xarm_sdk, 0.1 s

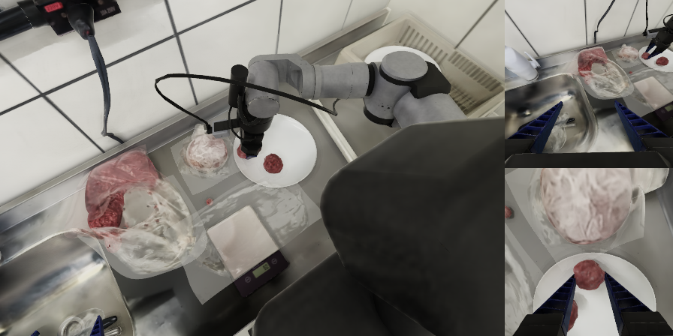R 449 -85 26, 10 18 -98, 87 -50 0, 52. L 247 419 208, 77 -31 -56, -37 -93 1, 103. Camera 111 129 750, 35 -24 -91, -56 -83 0
right.set_servo_cartesian([449.3, -85.2, 26.1, -179.9, -11.7, 60.2])
right.set_gripper_position(426)
left.set_servo_cartesian([246.8, 419.2, 207.7, 178.9, -55.9, -20.9])
left.set_gripper_position(850)

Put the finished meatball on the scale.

right.set_servo_cartesian([450.0, -84.5, 28.4, -180.0, -11.7, 60.2])
right.set_gripper_position(410)
